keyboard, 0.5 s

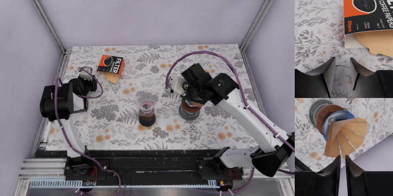R 199 702 425, -7 86 51, 28 -47 84, 11. L -325 910 665, 17 23 96, 98 6 -19, 29. Camera 953, -1 86 51, 100 2 0

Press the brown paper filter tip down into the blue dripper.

R> d3 f2 w34 k8 e35 j17 x3
